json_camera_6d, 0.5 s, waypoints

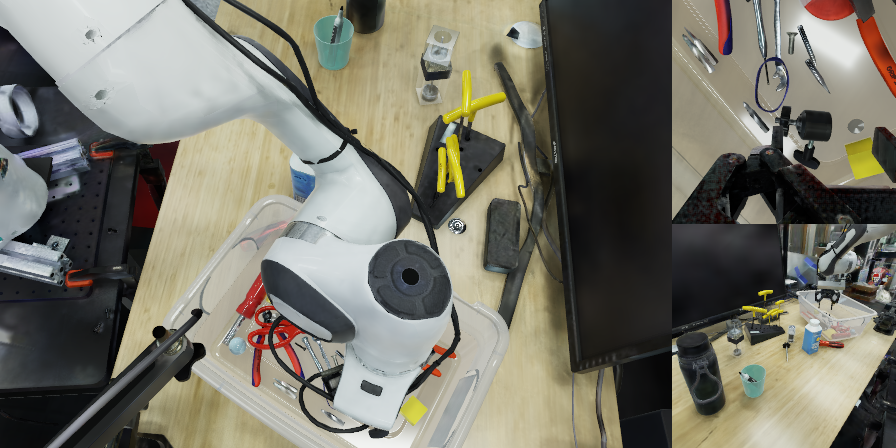R 51 218 722, -4 51 86, 92 -31 22, 68. Camera 815, 0 -45 -89
{"arm": {"position": [0.051, 0.218, 0.722], "rotation": [-0.383, -0.803, 0.457, 0.923, -0.313, 0.223], "gripper": 0.068}}

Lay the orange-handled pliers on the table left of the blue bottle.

{"arm": {"position": [0.055, 0.153, 0.740], "rotation": [-0.838, -0.511, 0.191, 0.545, -0.799, 0.256], "gripper": 0.067}}
